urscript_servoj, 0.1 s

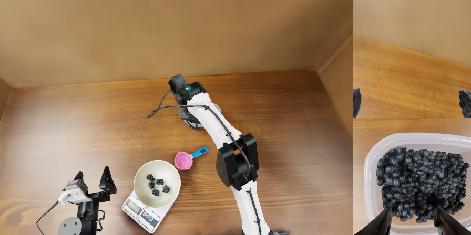R joints 23 137 126 -70 19 26, 487 -101 106, 27 -24 -93, -11 -97 22, 36. L joints 4 2 2 -5 2 -14, 246 258 195, 100 3 -8, 5 -97 25, 88. Camera 71 -4 865, 47 -2 -88, -7 -100 -1
servoj([0.4073, 2.3910, 2.2071, -1.2234, 0.3363, 0.4535]) # right
rq_move(151) # right
servoj([0.0651, 0.0372, 0.0308, -0.0797, 0.0321, -0.2432]) # left
rq_move(0) # left

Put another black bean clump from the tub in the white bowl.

servoj([0.3848, 2.3996, 2.2027, -1.1740, 0.3492, 0.4163]) # right
rq_move(148) # right
